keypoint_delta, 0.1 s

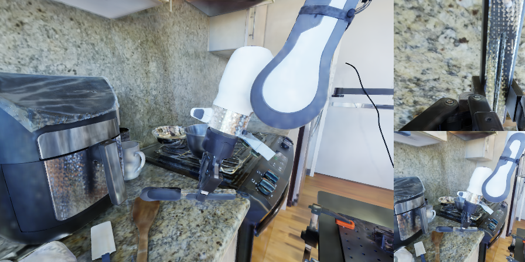R 14 260 382, -29 96 -2, 6 0 -100, 23. Camera 334, 0 25 97, 100 -1 0

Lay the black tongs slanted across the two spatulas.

R472510462503500468506500514
